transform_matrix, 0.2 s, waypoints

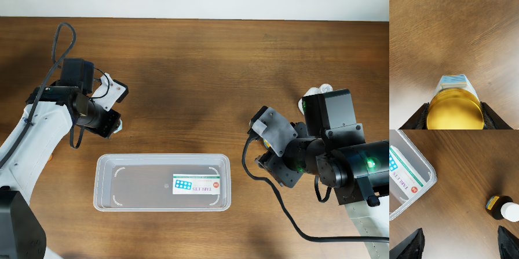R 286 -150 214, 26 30 -92, 78 -63 1, 61. L 390 226 68, 18 -11 -98, -45 -89 2, 41. Camera 152 -1 790, 29 1 -96, 2 -100 0
right matrix: 0.575 0.775 0.261 0.286 0.715 -0.632 0.300 -0.150 0.397 0.014 -0.918 0.214; gripper: 0.061
left matrix: 0.877 -0.447 0.179 0.390 -0.433 -0.894 -0.112 0.226 0.210 0.021 -0.977 0.068; gripper: 0.041

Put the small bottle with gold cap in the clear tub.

right matrix: 0.585 0.769 0.258 0.304 0.704 -0.639 0.309 -0.175 0.402 0.001 -0.916 0.205; gripper: 0.062
left matrix: 0.866 -0.421 0.270 0.397 -0.406 -0.907 -0.110 0.218 0.291 -0.015 -0.957 0.125; gripper: 0.030
